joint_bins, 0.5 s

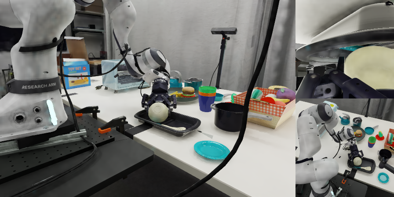R joints 37 51 -37 -118 -8 113 147, 363 -146 35, -66 -56 -50, 65 -76 1, 82. Camera -133 -615 296, 66 70 -28, 73 -68 0

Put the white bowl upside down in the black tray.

130 129 126 128 130 128 127 121
